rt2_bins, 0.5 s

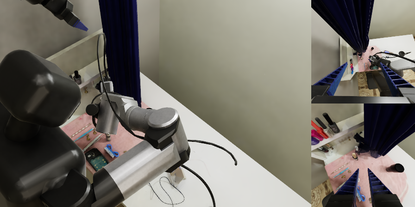R 373 151 135, 40 57 -72, 82 -57 0, 29. L 344 219 539, 58 -9 -81, -15 -99 0, 103. Camera -113 -574 1208, 45 45 -77, 71 -70 0

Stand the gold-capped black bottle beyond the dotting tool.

0 128 86 162 116 137 118 181 128 128 128 128 128 128 0
